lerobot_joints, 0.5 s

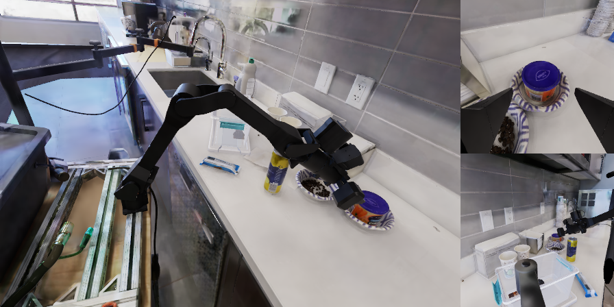R joints -23 119 88 1 0 0, 551 -230 108, 80 -33 -50, -39 -92 0, 85. Camera 30 -504 494, 37 74 -57, 92 -37 12
{"j1.pos": -22.7, "j2.pos": 119.0, "j3.pos": 88.1, "j4.pos": 0.7, "j5.pos": 0.0, "j6.pos": 0.2, "grip.pos": 99}

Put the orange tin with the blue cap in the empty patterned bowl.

{"j1.pos": -22.7, "j2.pos": 117.1, "j3.pos": 87.3, "j4.pos": -0.5, "j5.pos": 0.0, "j6.pos": 0.2, "grip.pos": 100}
